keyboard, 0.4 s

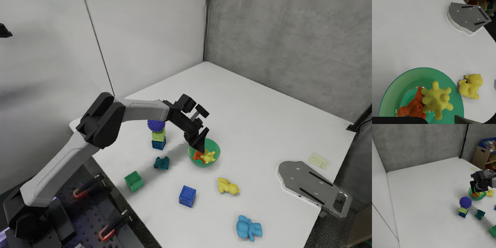R 67 632 522, 73 68 -8, 22 -35 -91, 68. Camera 741, 1 69 73, 100 -1 0

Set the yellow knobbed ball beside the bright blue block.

> d14 f17 s4
